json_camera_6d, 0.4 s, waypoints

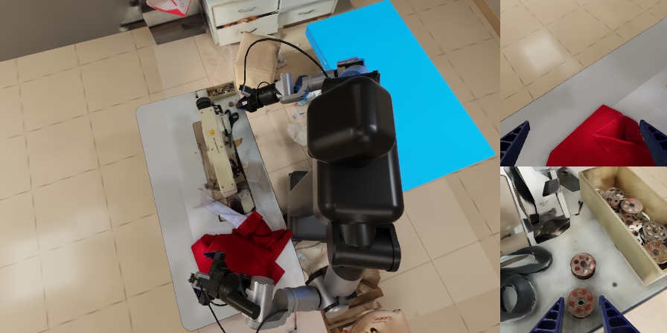R -58 -319 1245, -81 7 59, 12 -96 27, 35. L -181 366 854, -77 -7 64, 31 -91 28, 103. Camera 1123, 0 -27 -96
{"right": {"position": [-0.058, -0.319, 1.245], "rotation": [-0.578, -0.287, -0.764, 0.116, -0.956, 0.271], "gripper": 0.035}, "left": {"position": [-0.181, 0.366, 0.854], "rotation": [-0.562, -0.411, -0.718, 0.309, -0.909, 0.278], "gripper": 0.103}}

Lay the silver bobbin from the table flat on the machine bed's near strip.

{"right": {"position": [-0.059, -0.318, 1.246], "rotation": [-0.575, -0.287, -0.766, 0.114, -0.955, 0.273], "gripper": 0.032}, "left": {"position": [-0.181, 0.366, 0.854], "rotation": [-0.562, -0.411, -0.718, 0.309, -0.909, 0.278], "gripper": 0.103}}
